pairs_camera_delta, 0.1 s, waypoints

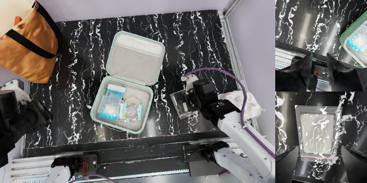R 239 55 726, -16 -16 97, 93 -37 9, 86. L -318 85 514, -21 -23 95, 90 -43 9, 30. Camera 768, 0 -23 -97

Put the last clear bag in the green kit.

R: position x=-2 y=+1 z=+13 rotation rx=+0.5 ry=+0.3 rz=+0.0 grip=+1 | L: position x=+0 y=+0 z=+0 rotation rx=-0.2 ry=-0.3 rz=-0.4 grip=+1
